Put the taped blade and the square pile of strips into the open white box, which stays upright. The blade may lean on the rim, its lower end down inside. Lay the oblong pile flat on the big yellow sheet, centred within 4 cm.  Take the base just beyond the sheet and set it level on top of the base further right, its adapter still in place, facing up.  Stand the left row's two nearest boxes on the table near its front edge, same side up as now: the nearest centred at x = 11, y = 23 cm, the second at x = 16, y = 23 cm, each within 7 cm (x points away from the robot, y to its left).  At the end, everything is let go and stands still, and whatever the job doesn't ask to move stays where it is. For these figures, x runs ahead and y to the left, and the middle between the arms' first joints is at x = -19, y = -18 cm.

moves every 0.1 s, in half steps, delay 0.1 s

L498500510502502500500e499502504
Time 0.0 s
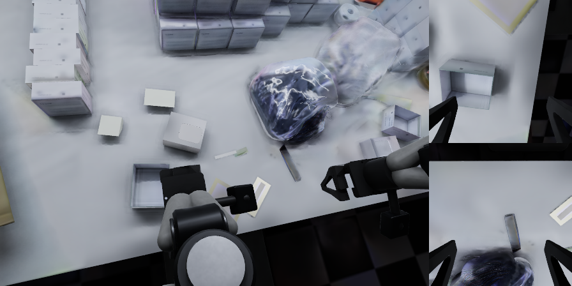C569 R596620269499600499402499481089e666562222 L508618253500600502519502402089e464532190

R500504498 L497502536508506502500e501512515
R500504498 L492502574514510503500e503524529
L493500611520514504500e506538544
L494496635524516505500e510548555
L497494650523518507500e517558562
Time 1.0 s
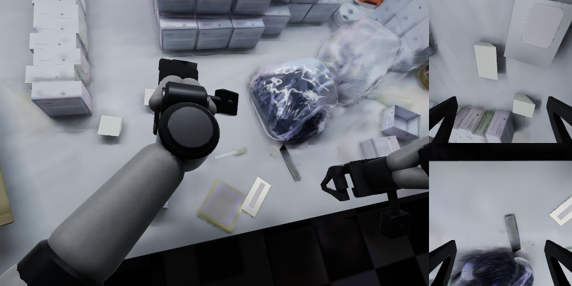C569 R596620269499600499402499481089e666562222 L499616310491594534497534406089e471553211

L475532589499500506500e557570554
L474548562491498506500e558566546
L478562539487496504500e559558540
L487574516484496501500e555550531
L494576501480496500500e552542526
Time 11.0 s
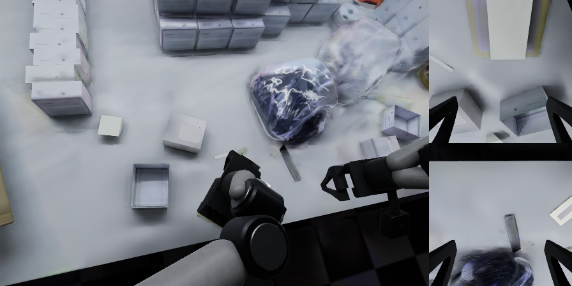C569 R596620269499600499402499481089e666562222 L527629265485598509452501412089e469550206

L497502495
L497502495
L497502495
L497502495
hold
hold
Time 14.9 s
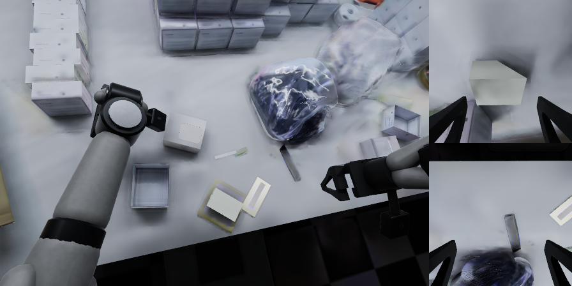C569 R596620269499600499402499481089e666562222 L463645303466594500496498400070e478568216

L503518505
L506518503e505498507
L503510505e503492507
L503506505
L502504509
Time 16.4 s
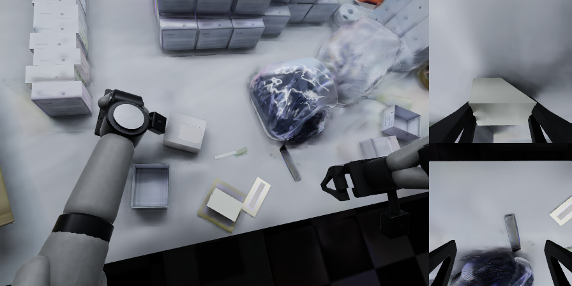C569 R596620269499600499402499481089e666562222 L463650303466594501496499400048e480569217

hold
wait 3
L498484502
L496466501
L498432487
L499404475
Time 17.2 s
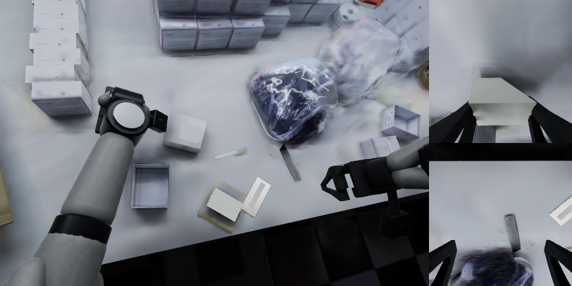C569 R596620269499600499402499481089e666562222 L464646303467594502495500400048e478568216

L512430460
L521470443500494502490
L536502428496494501490
L524506448494496499490e485474481
L521498455e489468486
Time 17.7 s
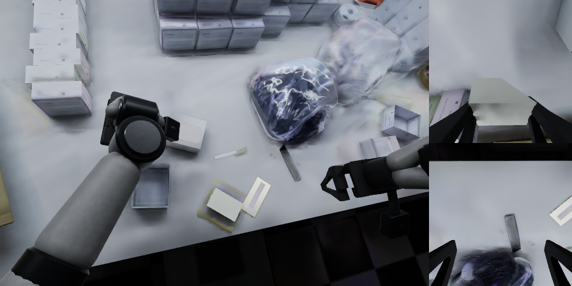C569 R596620269499600499402499481089e666562222 L472636293467594502497501400048e470560207

L523486456
L537486448502496502490
L524496460
L520498457
L526494448e492472486
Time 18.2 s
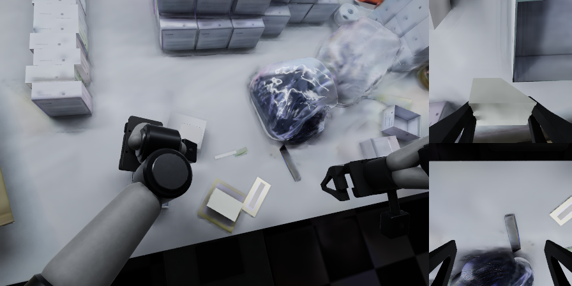C569 R596620269499600499402499481089e666562222 L480635282467594501499501400048e467555203

L541498437498498502490e494470489
L525492464
L517498477
L521510467502496502490
L516534469
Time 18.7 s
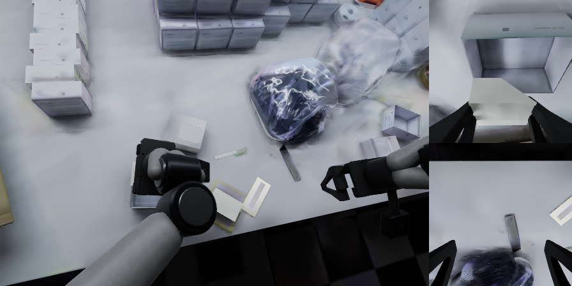C569 R596620269499600499402499481089e666562222 L488635271466594500502501400048e467552201

L505546487
L490542500e507514507
L489534502e505508507
L489528504
L491526502
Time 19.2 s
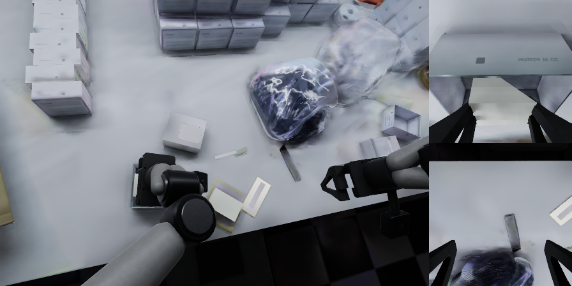C569 R596620269499600499402499481089e666562222 L487645267465594500503501400048e468556201

L498528498
L500522502
L501510504
L501502504
L501500504500502498514
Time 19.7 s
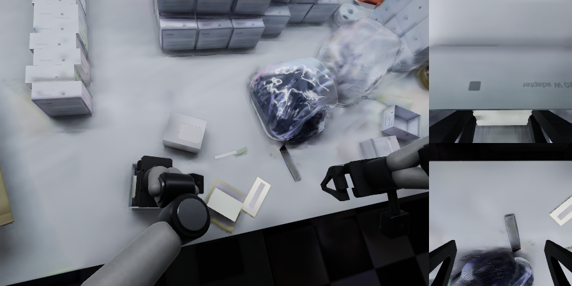C569 R596620269499600499402499481089e666562222 L486649267465594499502500400048e468558201

L502500502500502498508
L500500500500500500507
hold
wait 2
L500488500
L502476500
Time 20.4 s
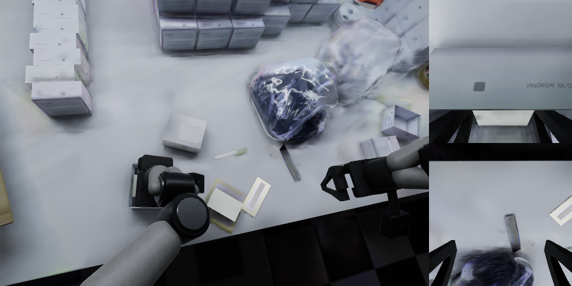C569 R596620269499600499402499481089e666562222 L487649268466594500502500400056e468558201

L504452503
L500438500
L491424506500500500524
L479416514500498500525
L477434516500498502524
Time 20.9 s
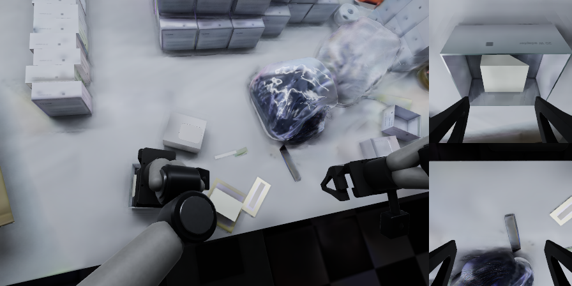C569 R596620269499600499402499481089e666562222 L487636268467594499502500400072e466551200

L482452517502500502512
L496482501498502500506
L499494496
L499500496
hold
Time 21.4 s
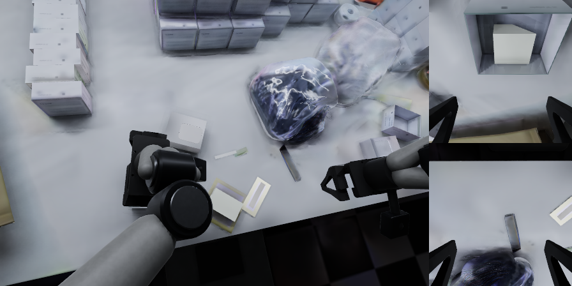C569 R596620269499600499402499481089e666562222 L484629271466594500502501400089e465546199

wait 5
L498498512502500500500e501504504
L492490543508502502500e504512513
L484480584515506505500e508526524
L480472616519508506500e514540535
L475468632521506506500e520550543
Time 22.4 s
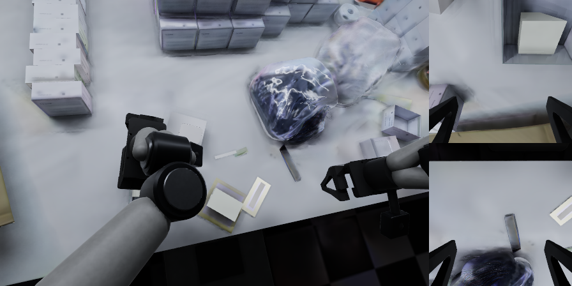C569 R596620269499600499402499481089e666562222 L481625282464593507499507400089e466548202

L462464635523502507500e526556546
L452468623519500506500e530562545
L440478602514494503500e534564543
L430498576508490500500e539564540
L428520547500486498500e540562534
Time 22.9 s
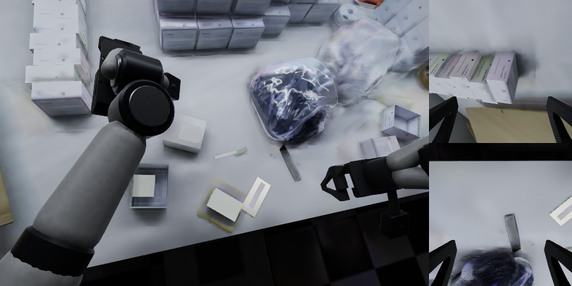C569 R596620269499600499402499481089e666562222 L466614313459588523499525403089e473561212

L433544520495484495500e541558528
L447560500492486490500e540552524
L460566486490488488500e533544517
L473560483490490490500e528532514
L490542488493494493500e519520510
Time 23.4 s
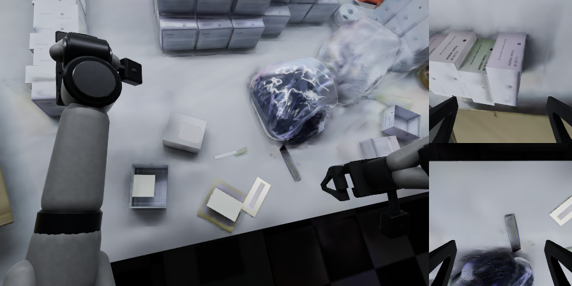C569 R596620269499600499402499481089e666562222 L449623316461591514513520403089e481573218

L503518496e509510504
L504506501
hold
hold
hold
L504504503498500502500
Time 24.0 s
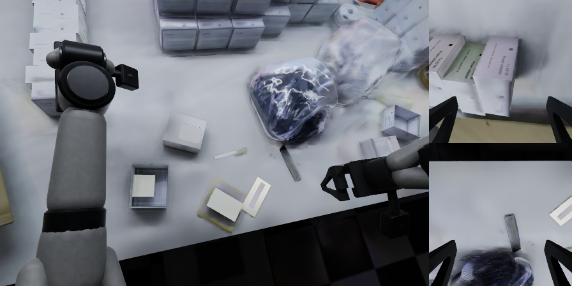C569 R596620269499600499402499481089e666562222 L448627315463592511515517403089e483575219

L504508503
L504512503
L501508504498498500500
L501508504e504484513
L503506507e502482511
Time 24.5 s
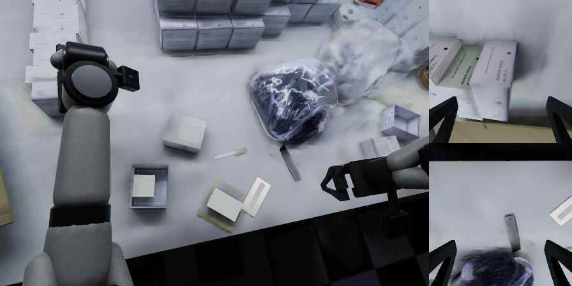C569 R596620269499600499402499481089e666562222 L448629315463592508516515402089e484575220

L503506507500500500500
L494508501
L497508504
L505508507
L501508504
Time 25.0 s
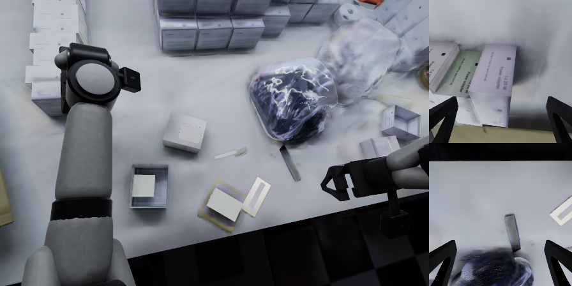C569 R596620269499600499402499481089e666562222 L449631315463593507516514402089e484573222

L499508504
L499508504e502488509
L501508504e502486511
L499506506
L493506503
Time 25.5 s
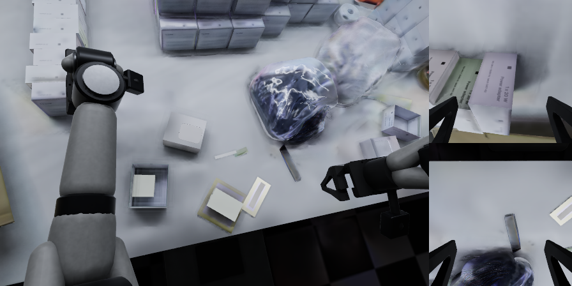C569 R596620269499600499402499481089e666562222 L449634316463592507515514402089e485572223

L498508502
L503508505
L501510504
L499510504
L499506504
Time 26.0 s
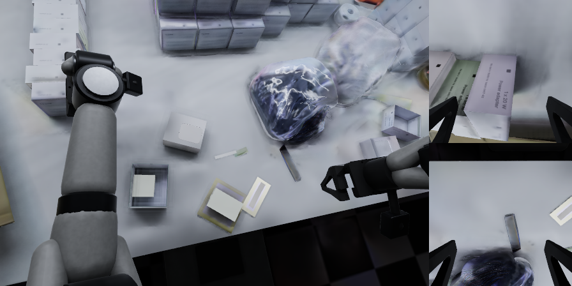C569 R596620269499600499402499481089e666562222 L449636316463593507516514402089e486572224

L499504506
L497506506
L499508506
L501506506
L501504506
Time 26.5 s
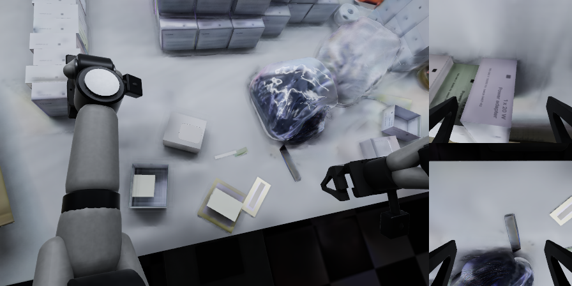C569 R596620269499600499402499481089e666562222 L449638316463593507516514402089e487572225

L499506506
L497506504e508492512
L501502504500500500460
L501498506500500500460
L499498504502500500460
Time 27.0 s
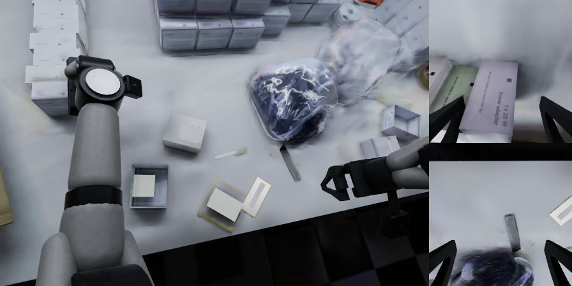C569 R596620269499600499402499481089e666562222 L448640316463593506516513402065e488571226

L503500505502500500460
L500500502502500500460
L498500502500500500460
L498500500500500500460
L500500500500500500460
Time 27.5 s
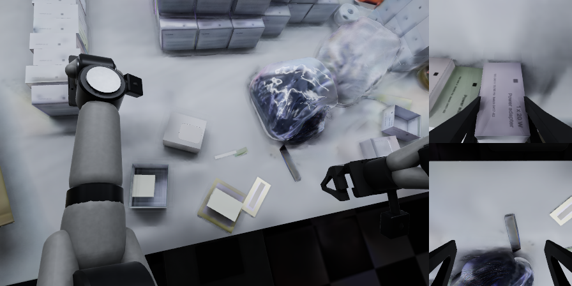C569 R596620269499600499402499481089e666562222 L449639317463593507516514402041e488570227

hold
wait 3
L504488491
L508476481
L507472454
L503474431
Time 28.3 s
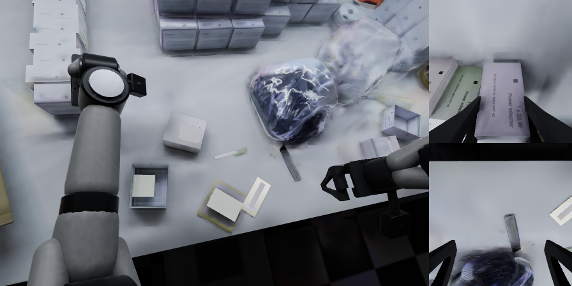C569 R596620269499600499402499481089e666562222 L451636315463593509515515402041e484571222

L500484425494496501490
L499498420492496500490
L503500419492498500490e453474440
L506500418492498500490e452462442
L494498446496498501490
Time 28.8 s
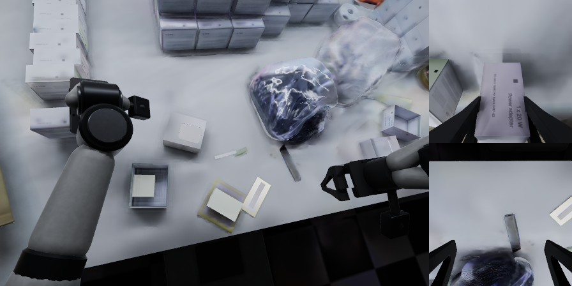C569 R596620269499600499402499481089e666562222 L455633298465593505516511402041e472571206

L489490451497496504490
L502494437
L507498422494498499490e469452451
L501506441492498498490e479456472
L496496446
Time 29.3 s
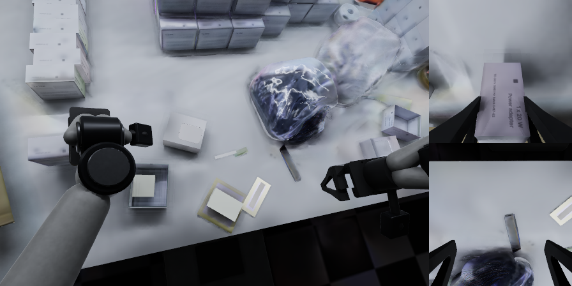C569 R596620269499600499402499481089e666562222 L458633283465594501517507402041e465564195

L498482447501498504490
L504492427496500501490
L501506443494498501490
L500502445494498501490
L506494438e491446474
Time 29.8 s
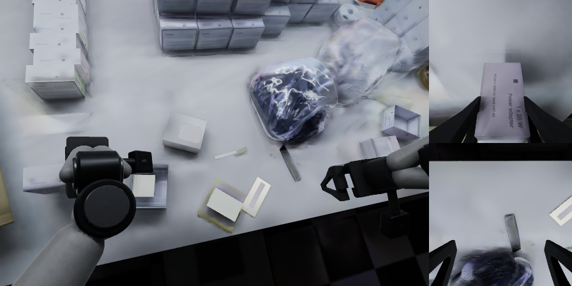C569 R596620269499600499402499481089e666562222 L459632269465594499518505402041e461554187

L507494424496498501490e492434470
L496494448
L496488458498498502490
L502488445
L507494424496498501490
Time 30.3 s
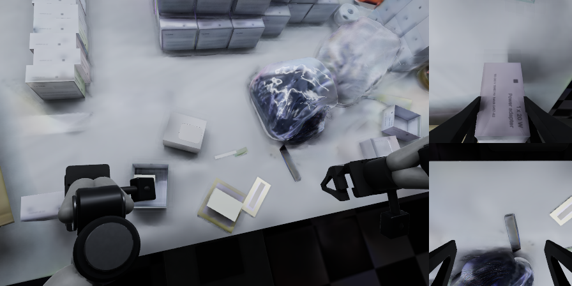C569 R596620269499600499402499481089e666562222 L461631256465594497518503402041e460544182

L500500447494498501490
L498504459
L502510456
L501524462
L498534479
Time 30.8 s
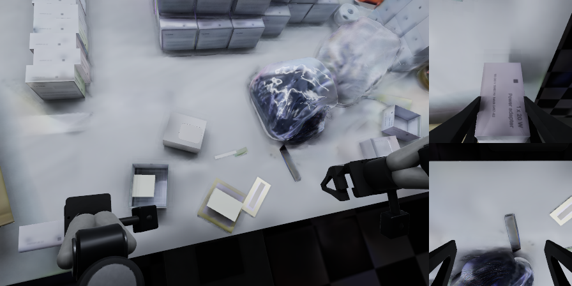C569 R596620269499600499402499481089e666562222 L463632243465594495518501402041e460536178

L498530498
L500522502e506510513
L500518502e505504515
L495506513
L498500522
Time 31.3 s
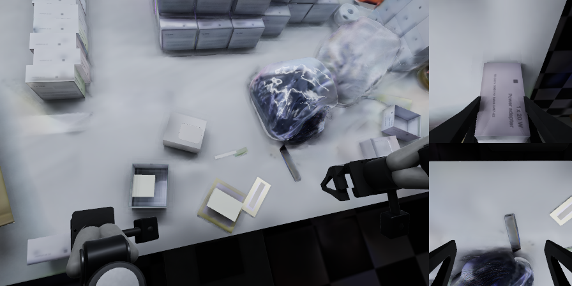C569 R596620269499600499402499481089e666562222 L463639239466594492519499402041e460538179

L499502504
L498500502498500500522
L498500502498500502522
L498500502498500502520
hold
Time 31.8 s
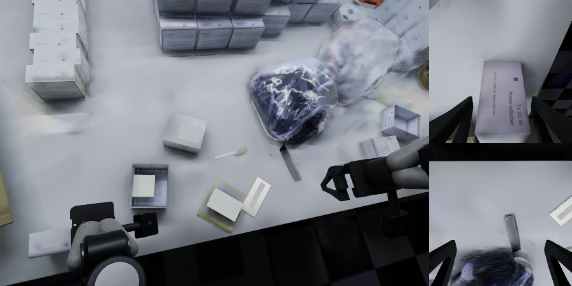C569 R596620269499600499402499481089e666562222 L463640241466594493519500402060e460539179

hold
hold
hold
L500488500
L500476500
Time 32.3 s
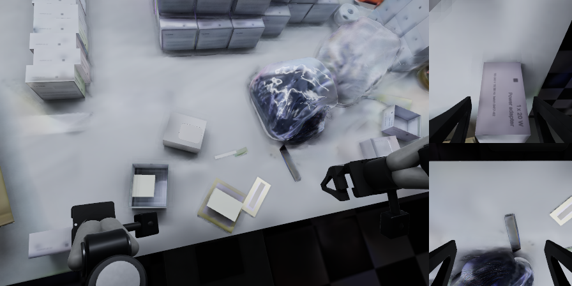C569 R596620269499600499402499481089e666562222 L463640241466594493519499402061e460539179

L499448506500500500513
L494428509500498500513
L491420525502500500519
L489422535502500500513
L493446527500500500511
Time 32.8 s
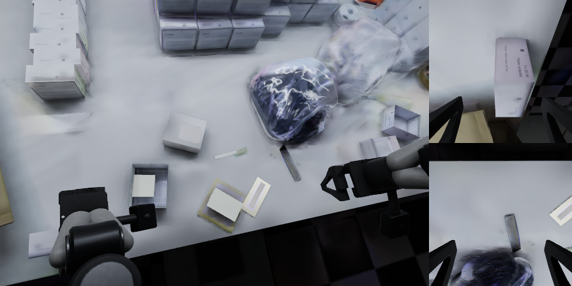C569 R596620269499600499402499481089e666562222 L462625245465594493519500402081e461531178

L497464518500500500506
L501488504e507486503
Le507488503
L500494508
L503490515
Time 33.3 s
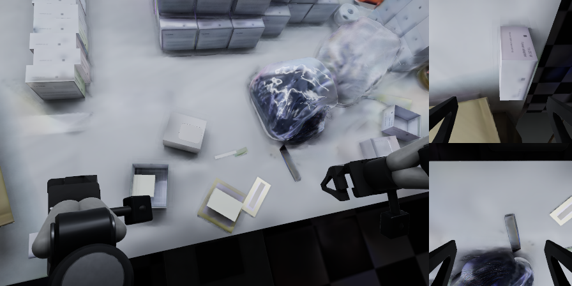C569 R596620269499600499402499481089e666562222 L461620247465593491520499402089e462527178

L504500503
L504502501
hold
hold
hold
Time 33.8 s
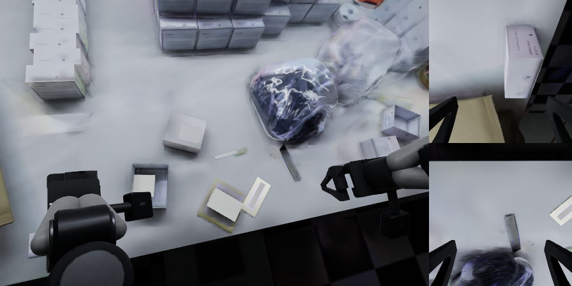C569 R596620269499600499402499481089e666562222 L461619248465593493520500402089e462528179

L498500512502502500500e499504504
L489498547509508506500e497518516
L475494597519514510500e494538533
L465488640526516513500e493556548
L462482664532518514500e496570560
L464478676536516515500e504584566
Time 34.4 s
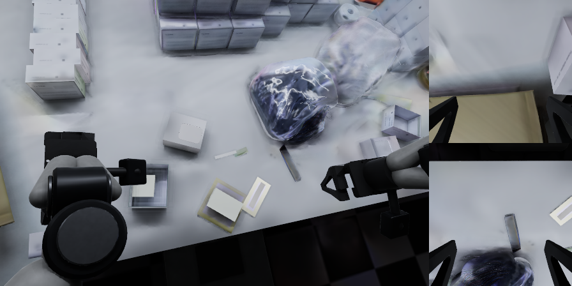C569 R596620269499600499402499481089e666562222 L455616270459590510509516402089e462535186

L462476674536512513500e513594572
L459484659533506510500e523598572
L454498632525500507500e533600570
L452518601520494502500e543598563
L454542571513488498500e548592556
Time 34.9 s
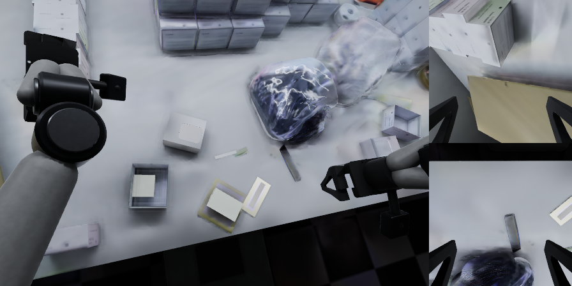C569 R596620269499600499402499481089e666562222 L442609311450578538500544410089e466557202

L460570539505486495500e554582549
L472586517500488490500e551570540
L484588501496490489500e545556529
L491574494494492491500e536540523
L501550494495496495500e524524515
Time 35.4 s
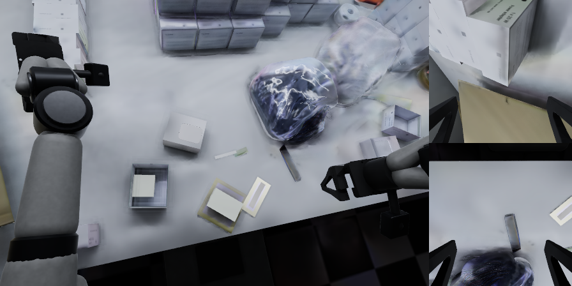C569 R596620269499600499402499481089e666562222 L432624318450579535512547412089e477574212

L502520498e511510506
L498504500
L494498499
L494500499
L494500497
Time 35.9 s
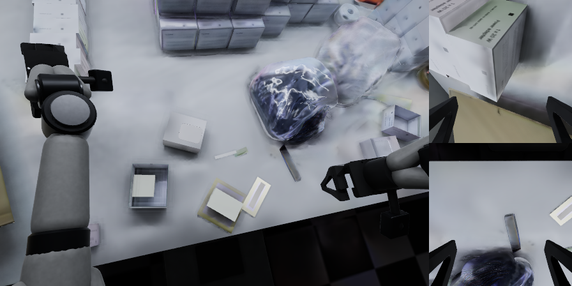C569 R596620269499600499402499481089e666562222 L432629318451581534514545412089e480577214

L496500497
L496498499
L496500499
hold
hold
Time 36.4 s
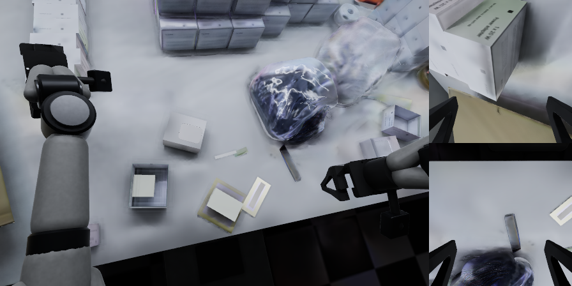C569 R596620269499600499402499481089e666562222 L432629317451580533514545412089e480577214

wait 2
L500506502
L499514504
L498526508
L500528512
L502520511
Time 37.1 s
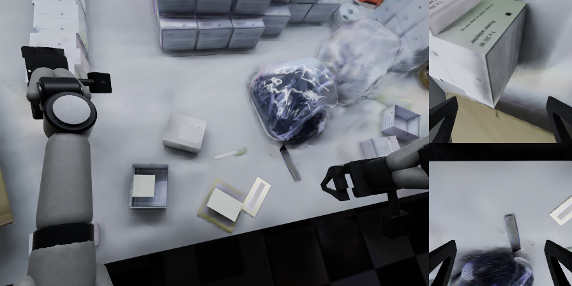C569 R596620269499600499402499481089e666562222 L431633318450580533514545412089e481577216

L505512507
L504512503
L500510500
L502512498
L502510500
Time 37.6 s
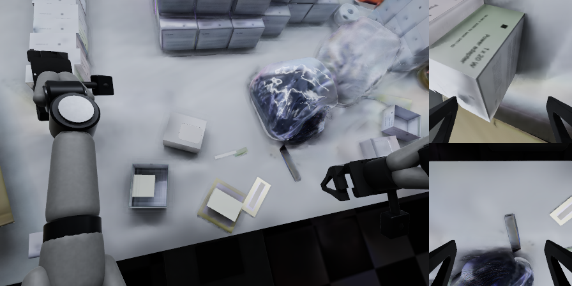C569 R596620269499600499402499481089e666562222 L431636319450580533514545412089e483577218

L502512498
L500510498
L501512496
L501516494
L502518492
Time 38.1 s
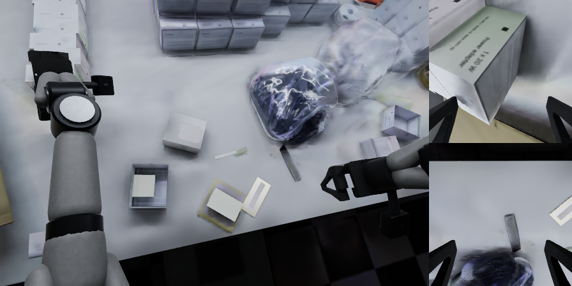C569 R596620269499600499402499481089e666562222 L431637320450580534513546412089e484577219

L502518492
L502516492
L504516491
L504516491
L502516490
L502514492
L502514492
L502512492
L506512489
L515512487
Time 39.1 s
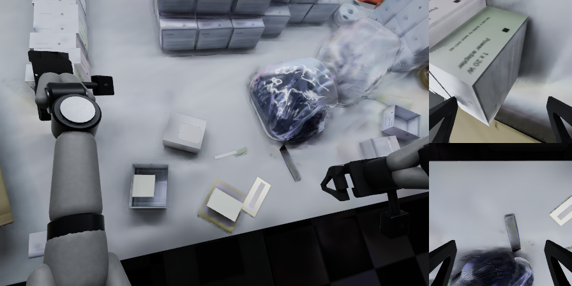C569 R596620269499600499402499481089e666562222 L431637320450579535513547413089e484578218

L523512484
L528514483
L530514483
L530512483
L530514483
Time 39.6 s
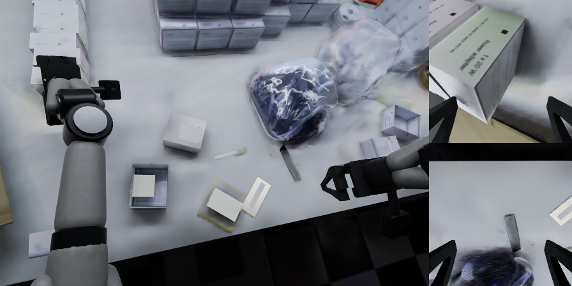C569 R596620269499600499402499481089e666562222 L435637317449579535513547413090e483581214

L530514483
L532514484
L532514484
L532512484
L532512482
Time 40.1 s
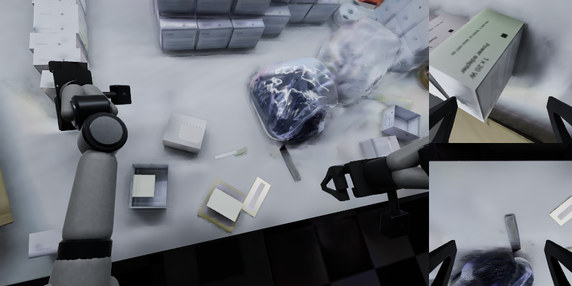C569 R596620269499600499402499481089e666562222 L441637315449579535513547413090e482583210

L523496486
L514482489
L503466494489500492500
L493452503482502486500
L492448511482506486500
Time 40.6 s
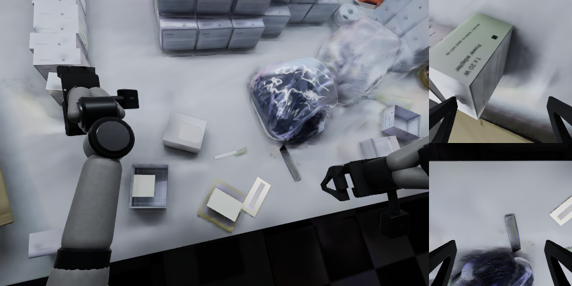C569 R596620269499600499402499481089e666562222 L446636312454584529515540409090e480583207

L484448511488504489500
L491470506493502495500
L495484505
L499490504
L499490504
